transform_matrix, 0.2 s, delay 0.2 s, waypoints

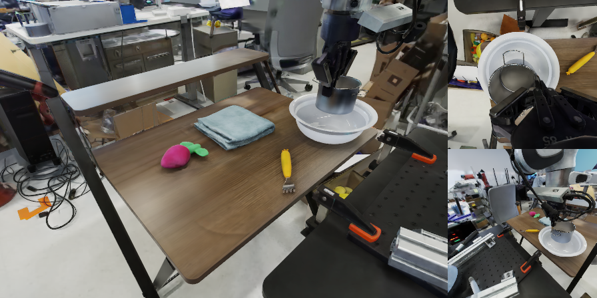R 496 -86 136, -1 -1 -100, 0 100 -1, 4. Camera 207 465 381, 64 -51 -58, -64 -77 -2
matrix: -1.000 0.001 -0.010 0.496 0.001 1.000 -0.008 -0.086 0.010 -0.008 -1.000 0.136; gripper: 0.004

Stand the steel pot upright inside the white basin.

matrix: -1.000 -0.004 -0.004 0.498 -0.004 1.000 0.000 -0.084 0.004 0.000 -1.000 0.089; gripper: 0.000
